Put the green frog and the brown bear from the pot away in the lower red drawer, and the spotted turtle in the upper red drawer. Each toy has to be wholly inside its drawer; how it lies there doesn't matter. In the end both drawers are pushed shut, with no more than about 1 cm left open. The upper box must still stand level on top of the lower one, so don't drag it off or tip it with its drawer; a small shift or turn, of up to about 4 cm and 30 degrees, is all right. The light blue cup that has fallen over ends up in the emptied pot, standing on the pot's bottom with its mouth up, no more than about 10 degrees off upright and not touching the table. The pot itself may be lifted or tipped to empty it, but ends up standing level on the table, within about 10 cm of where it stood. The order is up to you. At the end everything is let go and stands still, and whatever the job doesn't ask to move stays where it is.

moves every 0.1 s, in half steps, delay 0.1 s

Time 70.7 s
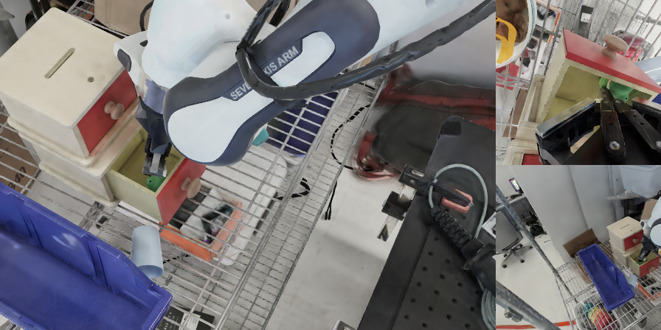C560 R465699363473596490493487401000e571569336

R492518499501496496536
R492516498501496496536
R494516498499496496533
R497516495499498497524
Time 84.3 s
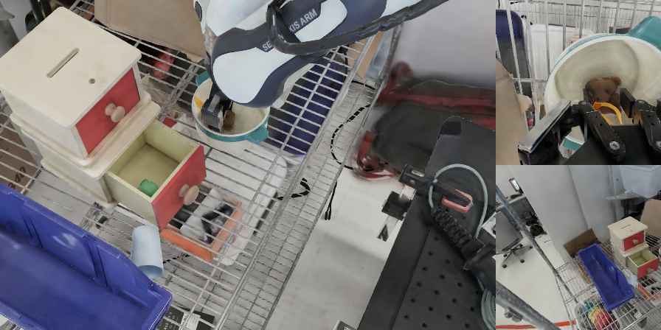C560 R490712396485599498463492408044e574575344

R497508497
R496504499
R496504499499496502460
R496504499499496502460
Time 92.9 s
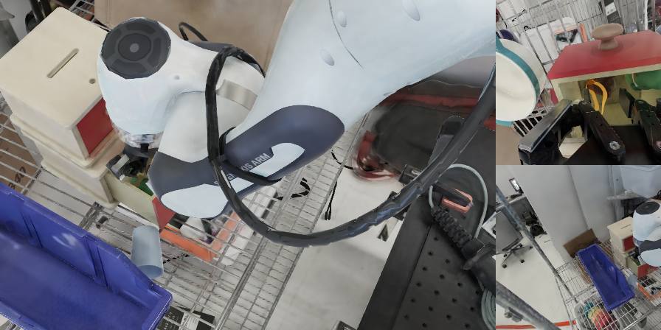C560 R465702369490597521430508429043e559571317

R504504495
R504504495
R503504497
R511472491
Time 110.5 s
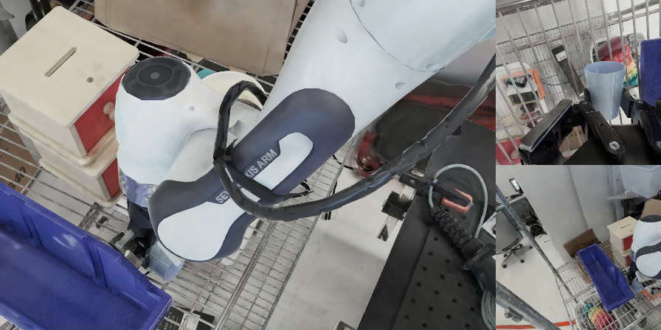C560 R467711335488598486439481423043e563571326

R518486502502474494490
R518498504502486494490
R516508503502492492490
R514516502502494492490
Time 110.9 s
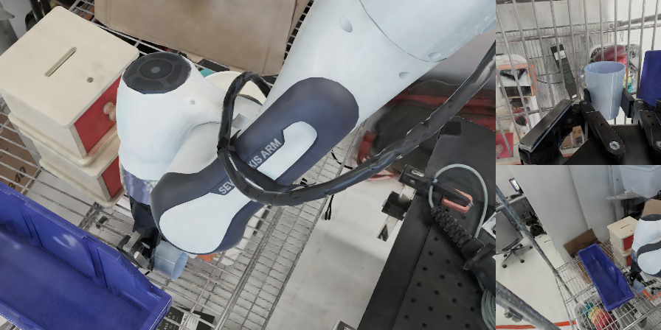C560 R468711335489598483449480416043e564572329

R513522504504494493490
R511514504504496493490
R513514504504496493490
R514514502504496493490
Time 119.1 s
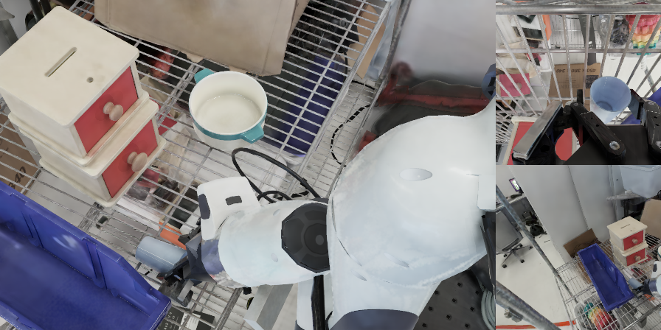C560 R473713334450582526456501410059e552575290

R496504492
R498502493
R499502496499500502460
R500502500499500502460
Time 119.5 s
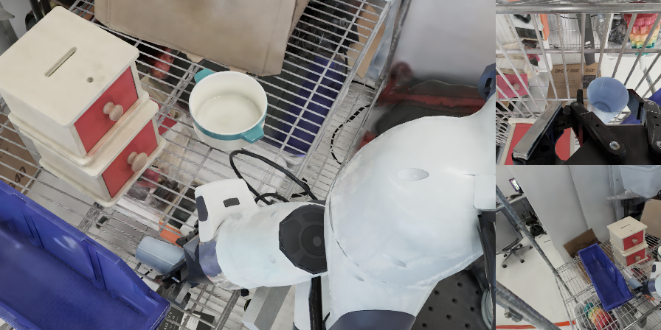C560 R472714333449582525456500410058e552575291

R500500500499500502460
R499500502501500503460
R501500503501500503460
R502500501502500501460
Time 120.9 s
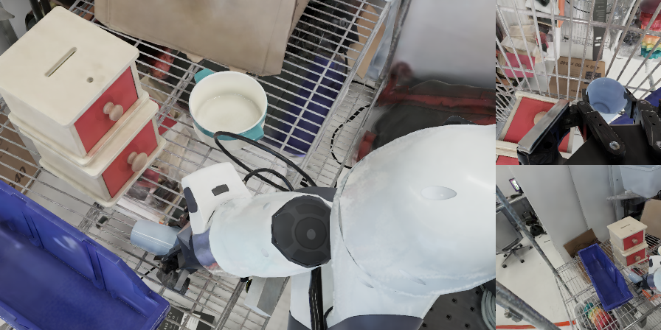C560 R472706339451581532467517407047e554571285

R552448580532470460490
R550450579530470459490
R549450577528470459490
R545450576528470459490
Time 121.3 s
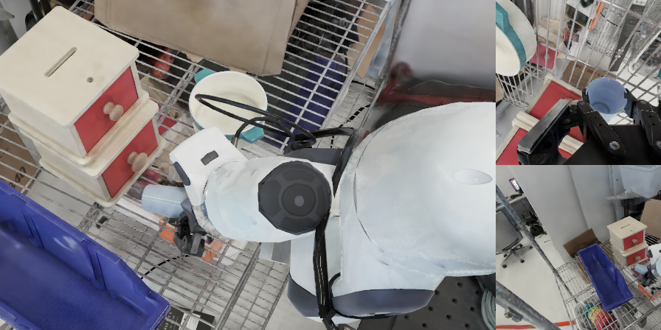C560 R477699354461582541487539409047e557567284

R543450575529470457490
R540448576527470456490
R536448577527470456490
R532448578525470456490
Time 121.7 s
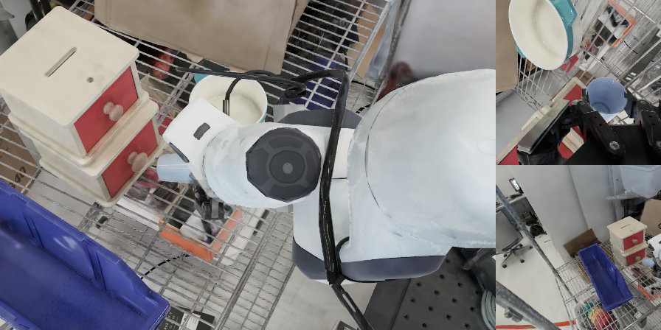C560 R482695364469582547507552415047e558565284

R530446581525470456490
R530446581523470455490
R532446584521472454490
R531446586519472454490
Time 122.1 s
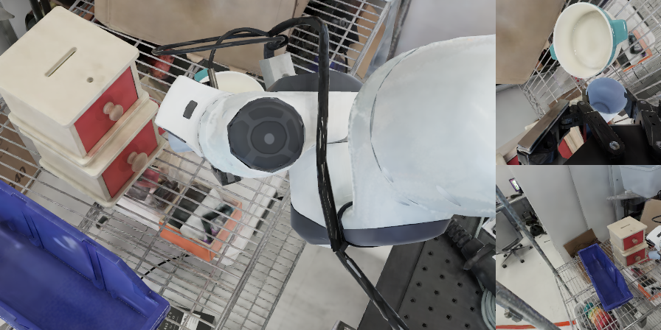C560 R486690376478581554530558425047e559563286

R530446588519472454490
R530444588519472454490
R528448581517472453490
R526452574515474452490
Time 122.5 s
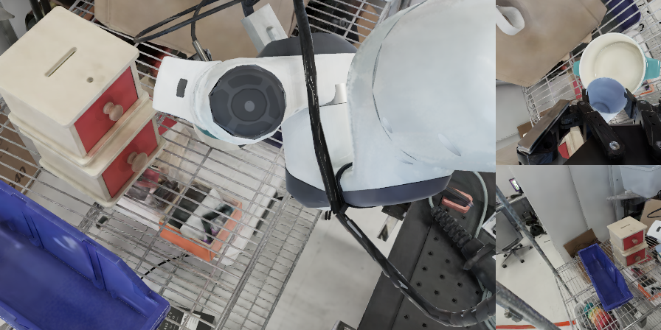C560 R490685388487579560553557437047e559562290

R517460550512482464490
R514466540510482463490
R514472534510480461490
R510476526508484469490
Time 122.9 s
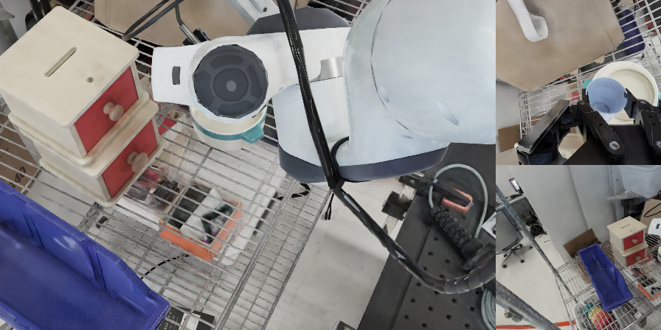C560 R492682396495576565570549448047e560562293

R510482526507484465490
R510486528509482461490
R508492526509480453490
R505496523510478451490
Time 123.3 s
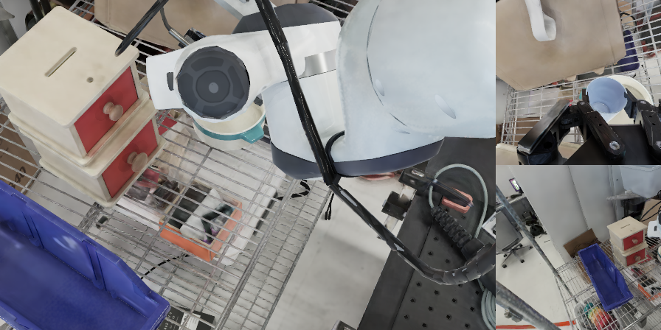C560 R494681399502574567582538457047e559562294

R503502518510478449490
R499504515510478449490
R499506515508478448490
R499504515509478446490
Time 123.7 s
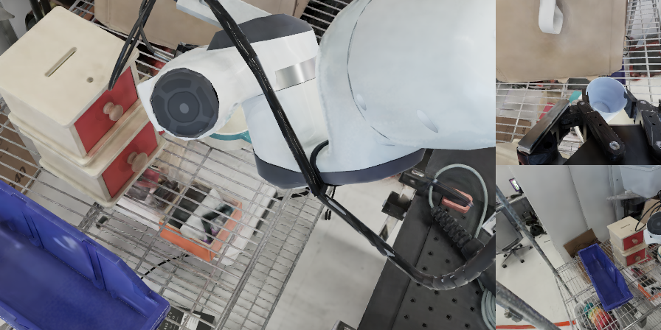C560 R495683400511570571593518468047e557565295

R499498516506486462490
R499492516506492477490
R499486516504496487490
R501482517502500492490
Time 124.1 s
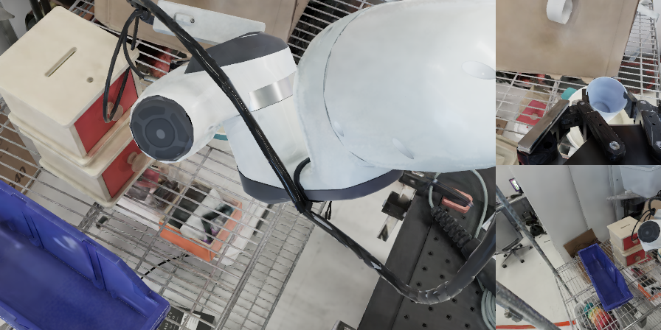C560 R495685400517566573597502476047e555569295

R501480515502500494490
R502480513
R501484509
R501488503
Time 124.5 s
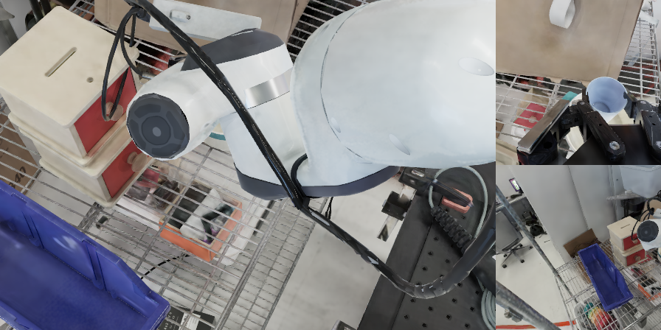C560 R494684402518564574597500476047e555569295

R501492496
R502494492
R502496492
R504498495
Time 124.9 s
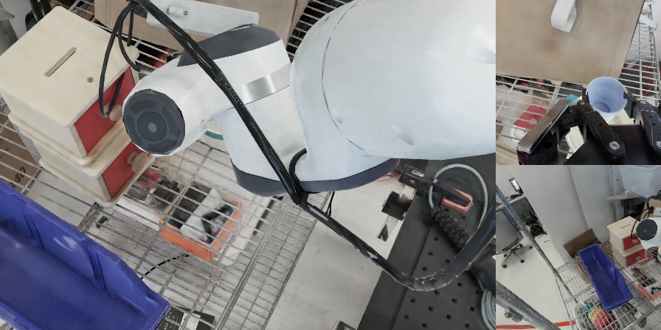C560 R494683402518564574597500476047e555569296

R508502496
R507502498
R507504498
R507502498
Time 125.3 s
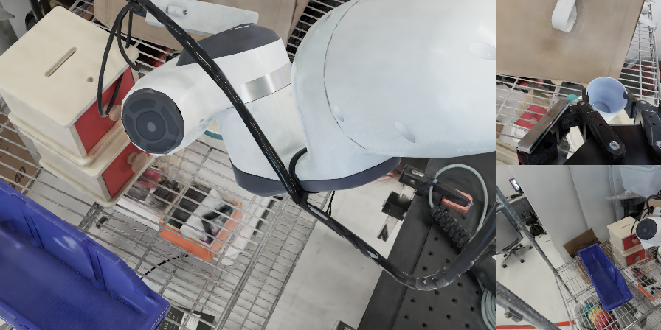C560 R494683402519564574597500476047e556568296

R505502497
hold
hold
hold
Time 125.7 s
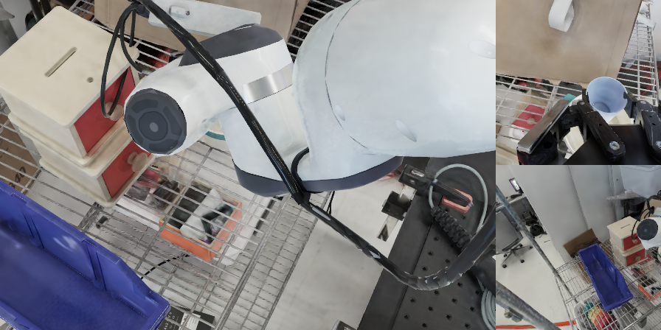C560 R495683402519564574597499476047e556568296

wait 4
R497530501
R497560501
R497588503
R497608510
R493600516
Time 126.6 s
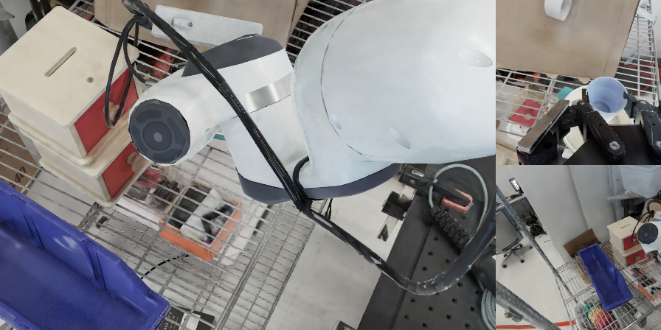C560 R496689400519566573597498476047e555570297

R487584521505500504490
R480566523505500504490
R476554522505500504490
R477538520505500504490
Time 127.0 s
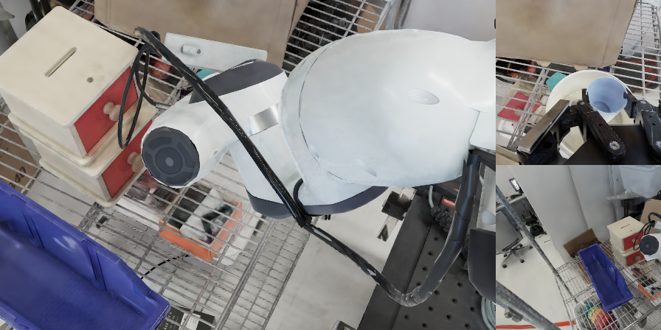C560 R498700399520566573597497476047e551577297

R477528520505500504490
R479520518505502504490
R482516517504502506490
R484516516504502506514
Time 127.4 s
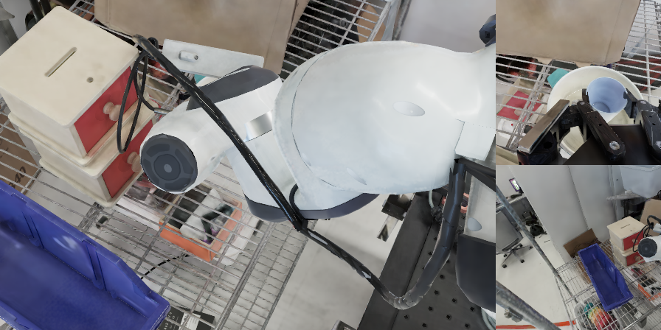C560 R497702400519565573597498476047e550580298

R486516517503502503514
R489516515503500503514
R490512511502500501509
R494508506
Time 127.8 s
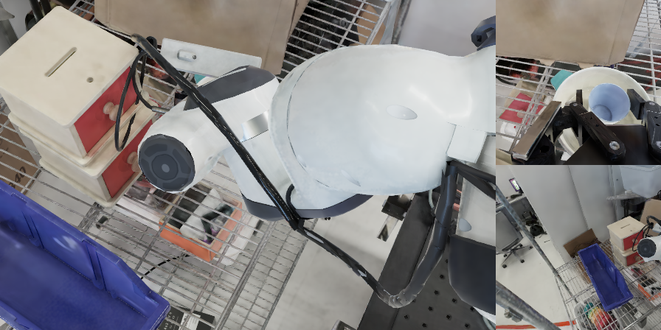C560 R496703401519565574597499476061e550581299

R496502501
hold
R501496496
R503496497
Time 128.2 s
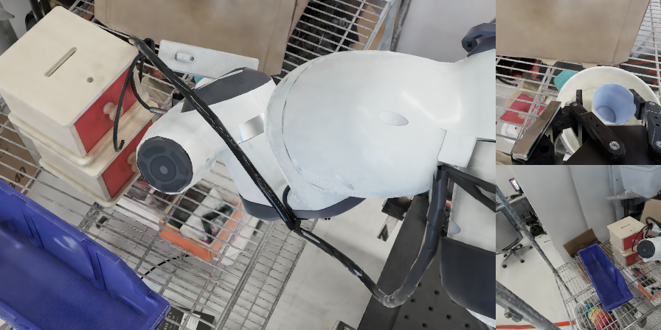C560 R494705402519564574597500476061e549583299

R505496497
R505496497
R502468486
R499440477
R503404459491500503513
R514374444480500502513
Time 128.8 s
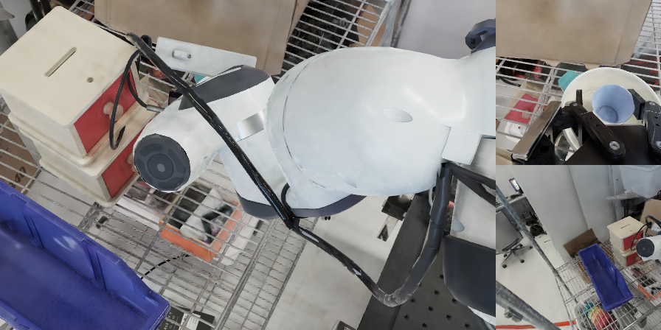C560 R492702402517565574597501476062e550580299

R534352427466500502511
R551342416454502504500
R553384427460502502500
R550430445471500499500
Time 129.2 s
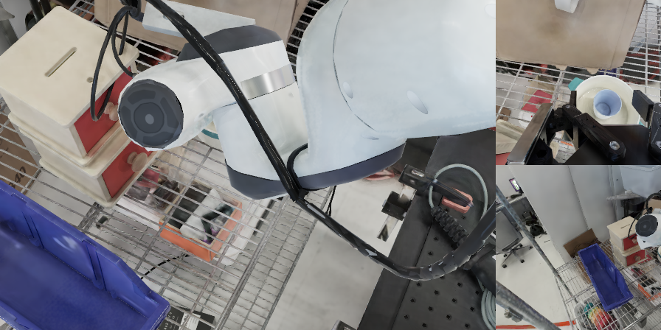C560 R491683396514573567597503476074e558565300

R545474460482500496500
R538506468487500494500
R529516476492500493500
R523514480494500494500
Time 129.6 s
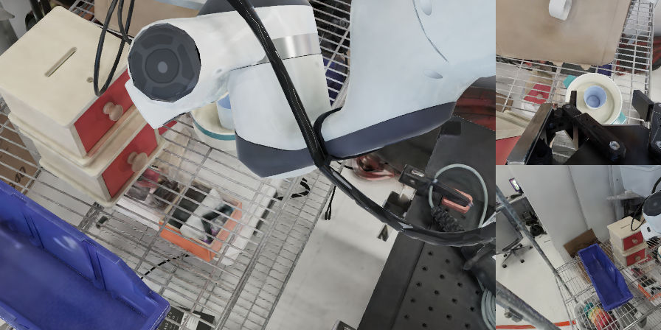C560 R494675392513578561597503476074e566554301

R516504489496500494500
R510496495
R505492497
R503492499
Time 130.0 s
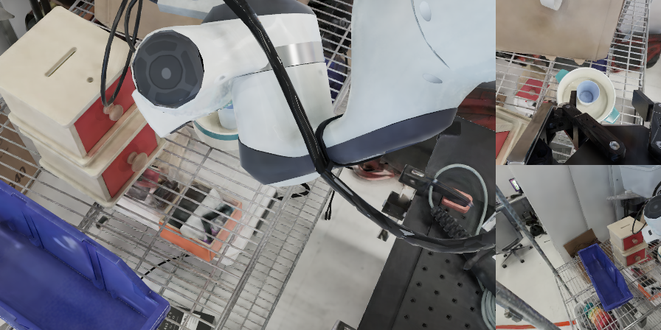C560 R497678390515579559597499476074e566554301

R501494498
hold
hold
hold
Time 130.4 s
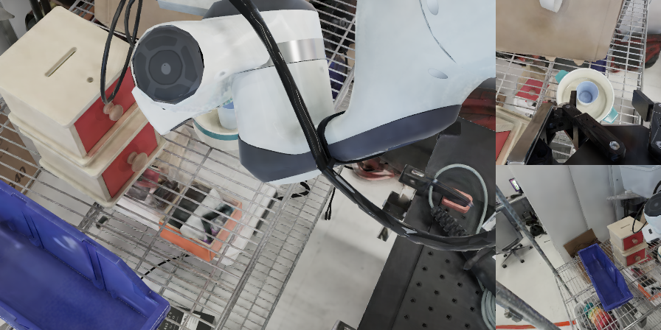C560 R497676390515579559597499476074e567554301

hold
hold
hold
hold
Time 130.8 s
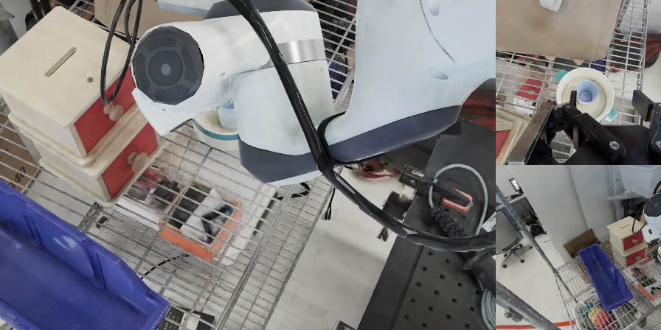C560 R497677389515580559597499476074e567554301

hold
hold
hold
hold
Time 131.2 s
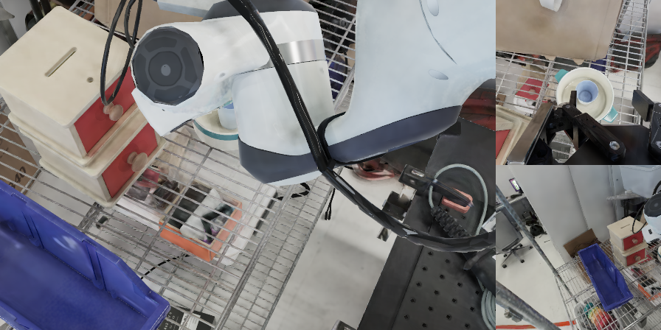C560 R497677389515579559597499476074e567554301

hold
hold
hold
hold
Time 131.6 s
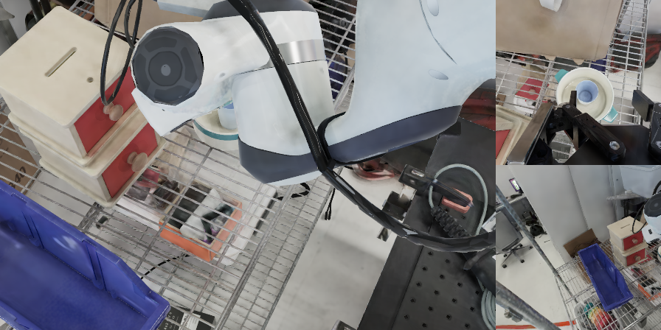C560 R497677389515579559597499476074e567554301

done
